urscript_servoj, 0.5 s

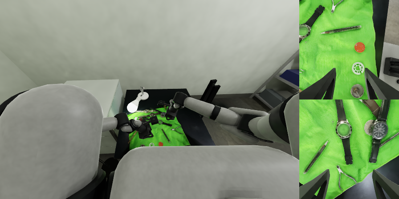R joints -28 31 -52 -104 -3 71 -39, 474 -87 118, 10 13 -99, 89 -45 3, 65. L joints -28 60 -69 -120 21 29 -22, 337 52 127, 5 -57 -82, -97 -22 9, 43. Torso joints 647. Base. Camera 63 62 710, 70 0 -71, -1 -100 0
servoj([-0.4907, 0.5496, -0.9078, -1.8154, -0.0457, 1.2418, -0.6768]) # right
rq_move(71) # right
servoj([-0.4951, 1.0488, -1.2026, -2.1031, 0.3651, 0.5034, -0.3919]) # left
rq_move(132) # left
set_torso([0.647])
set_base([0.000, 0.000, 0.0000])

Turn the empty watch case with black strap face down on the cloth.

servoj([-0.6204, 0.2147, -1.0840, -1.3572, -0.1889, 1.1746, -0.8279]) # right
rq_move(97) # right
servoj([-0.4613, 1.2286, -1.1010, -2.0393, 0.4012, 0.0683, -0.5810]) # left
set_base([0.000, 0.000, -0.0005])
